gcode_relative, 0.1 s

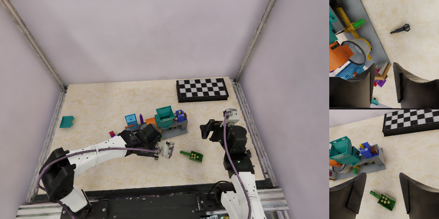R 281 -271 222, 93 20 -30, 10 -95 -30, 70. L 249 21 116, 31 -29 -91, -91 18 -37, 39. Camera -131 -43 983, 56 -3 -83, -6 -100 0

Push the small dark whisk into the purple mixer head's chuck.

T1 G91 G1 X0.3 Y0.4 Z-0.4 A0.0 B0.0 C0.0 S70.6
T2 G91 G1 X-1.0 Y-4.1 Z-3.6 A1.9 B0.4 C-3.6 S38.0
